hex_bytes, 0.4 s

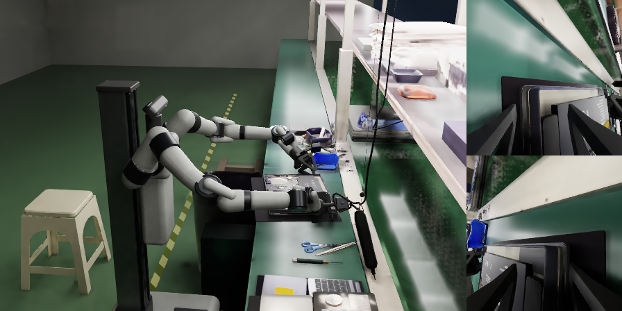R 342 801 1634, 57 43 70, 7 83 -56, 47. L 340 799 1987, 57 45 -68, -5 -82 -58, 47. Base. Camera 832, 0 34 94, 100 0 0

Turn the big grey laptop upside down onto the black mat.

72462650F8028258048B56E495058C7F57B57DE8A58018007F5
